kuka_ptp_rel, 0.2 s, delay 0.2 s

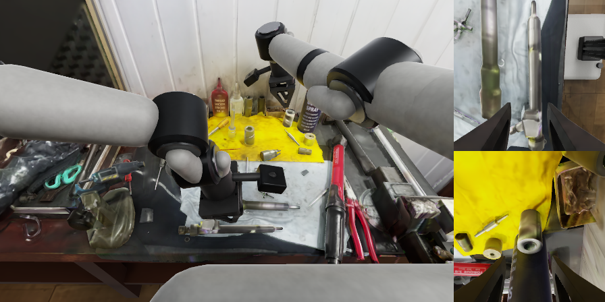R joints -63 -14 -19 -29 -80 33 -98, 649 -120 98, -8 -29 -95, 97 -25 0, 43. L joints -87 57 -96 -138 46 50 -20, 288 52 80, 2 -25 -97, -100 1 -2, 33. Torso joints 689. Base. Camera 66 59 481, 69 0 -72, 0 -100 -1

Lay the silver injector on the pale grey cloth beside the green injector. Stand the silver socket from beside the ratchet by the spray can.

R: PTP_REL {A1 -0.38, A2 -1.55, A3 4.71, A4 1.34, A5 -4.45, A6 -1.10, A7 -0.01}
R: GRIP(43.8)
L: PTP_REL {A1 -1.11, A2 0.27, A3 0.00, A4 0.00, A5 0.54, A6 -0.13, A7 -0.77}
L: GRIP(34.1)
